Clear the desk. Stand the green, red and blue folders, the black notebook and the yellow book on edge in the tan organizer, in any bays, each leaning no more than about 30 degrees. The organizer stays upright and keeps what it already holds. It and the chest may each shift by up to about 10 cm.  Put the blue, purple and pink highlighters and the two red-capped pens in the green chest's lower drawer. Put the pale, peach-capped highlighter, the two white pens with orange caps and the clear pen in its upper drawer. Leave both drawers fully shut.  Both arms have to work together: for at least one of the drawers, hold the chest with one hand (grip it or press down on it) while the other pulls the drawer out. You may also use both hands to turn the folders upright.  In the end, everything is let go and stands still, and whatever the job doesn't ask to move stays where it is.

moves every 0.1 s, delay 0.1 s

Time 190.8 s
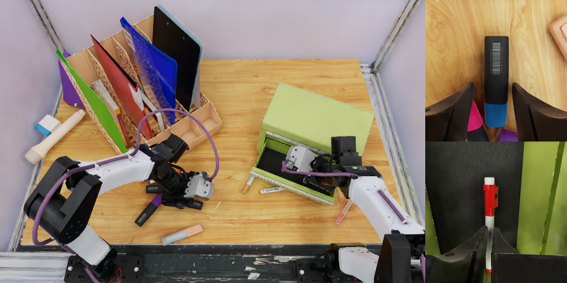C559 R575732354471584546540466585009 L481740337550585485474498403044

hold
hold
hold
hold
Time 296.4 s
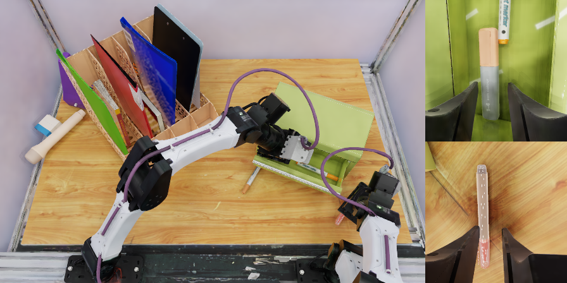C559 R601741331523584549577515438028 L552715365569573500460538417035

R499498505 L487437481505499496500
R498498501 L488436480505499495500
R497498500 L477443480508496495500
R497498500 L466459482511494497500
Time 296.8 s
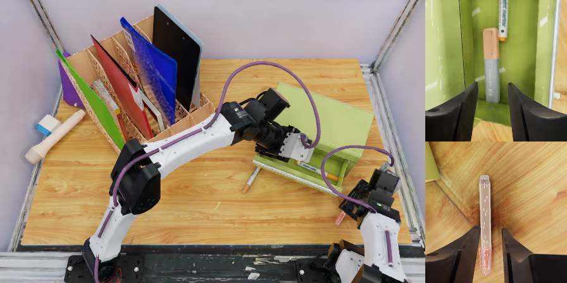C559 R602741333524583550577515438028 L549703361569572502460540418035

R497498500 L465475486510493499500
R497498500 L465478491513492497500
R497498500 L467478497517491495500
R497498500 L460483496518490495500
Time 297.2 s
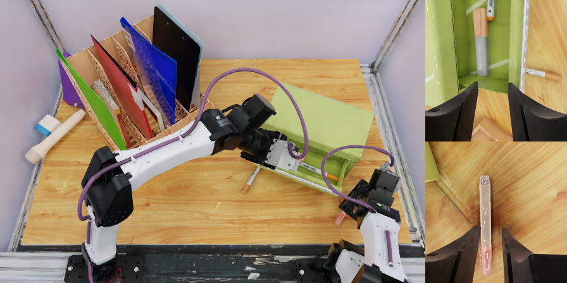C559 R602741333524583550577515438028 L539699356567574509462544419035

R497499499 L459480497520490494500
R497498499 L461475500522490493500
R497498500 L462476501523490493500
R497498500 L462479501523490493500
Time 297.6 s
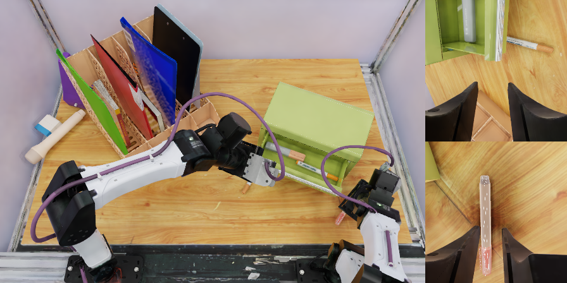C559 R602741333524583550577515438028 L524700352564573523467553422035

R497498499 L460482501522490494500
R498498499 L459482501522490494500
L459481501522490494500
L458482500522490495500
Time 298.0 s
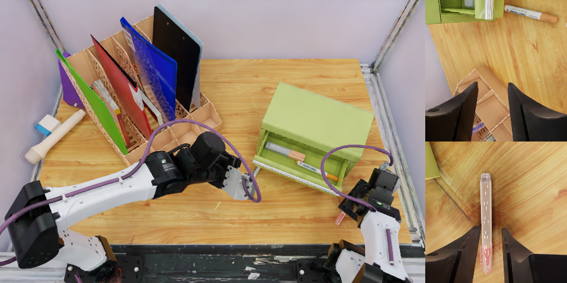C559 R601741333523584549577515438028 L508700349562567542474568431035

L458483500522490495500
L457485500522489496500
L456486500522489496500
L458487500520489496500
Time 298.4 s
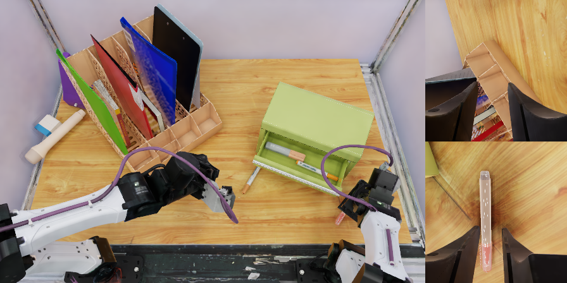C559 R601742333522585548577515438028 L495699347558558557479579442035

L469487502516491496500
L474487503514492496500
L478489503513493497500
L478493501512494497500
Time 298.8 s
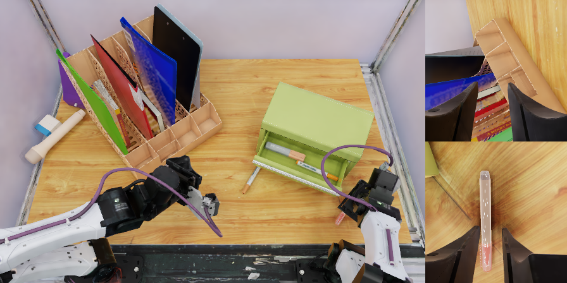C559 R601742333522585548577515438028 L485697346555549567483586451035

L480492500511494497500
L484491501509495497500
L487492501508495497500
L488494501507496497500
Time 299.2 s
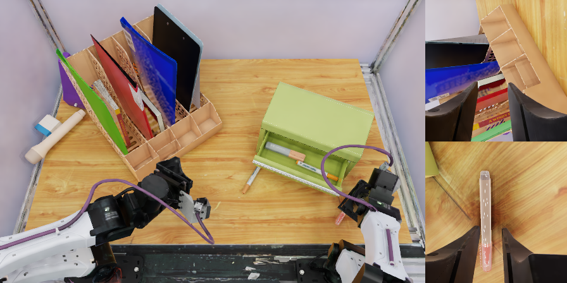C559 R601742333522585548577515438028 L479697345552544573485589458035

L488495501507496497500
L489495500507496497500
L490494501507496497500
L493494501505497497500
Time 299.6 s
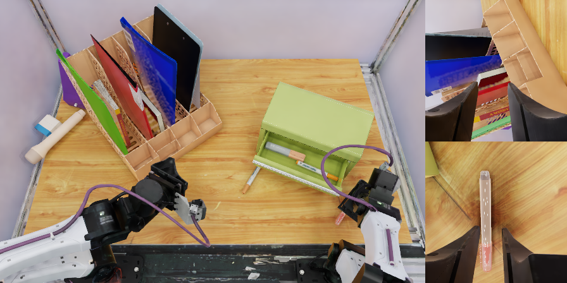C559 R601742333522585548577515438028 L476697345551541576485591461035

L495494502504497497500
L497495502504498497500
L498495501503498497500
L498496501503498497500
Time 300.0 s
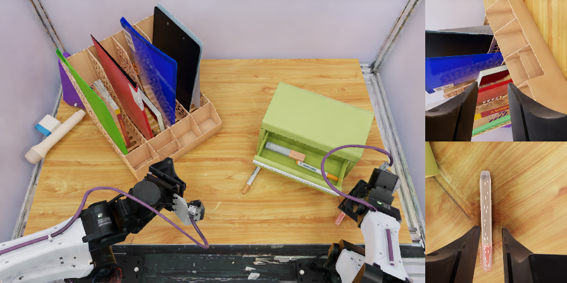C559 R601742333522585548577515438028 L475697345550540577485592462035

L498495501503498497500
L498496501503498497500
L500497501502499498500
L500498501
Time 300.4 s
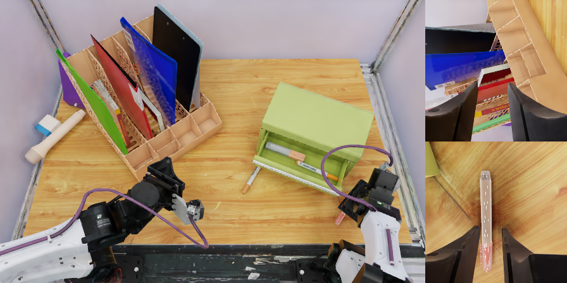C559 R601742333522585548577515438028 L474696345550537579488593464035

hold
hold
hold
hold
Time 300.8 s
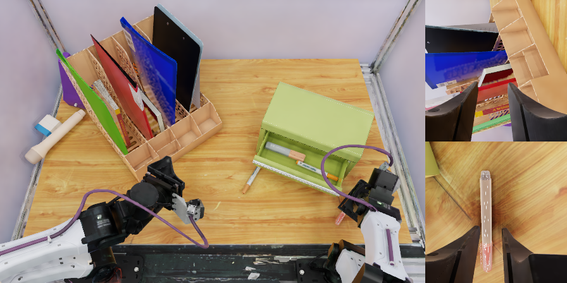C559 R601742333522585548577515438028 L474695345550536579489593465035

R501500501500500500472
R501500501501500500472
R501500501500500500483
R500500501501500500491
